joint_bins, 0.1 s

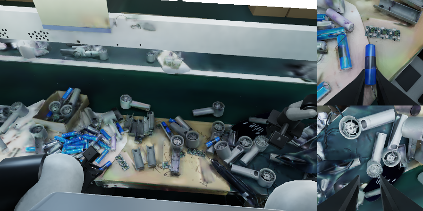R joints -62 69 -63 -79 -30 -52 -57, 411 -380 167, 1 0 -100, 56 83 0, 33. L joints -1 96 -49 -127 43 -6 0, 298 243 18, 53 -46 -71, -64 -77 1, 17. Camera -24 10 758, 68 3 -73, 8 -100 3

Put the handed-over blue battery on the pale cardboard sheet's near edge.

128 128 128 128 128 128 128 101 128 128 128 128 129 128 128 1
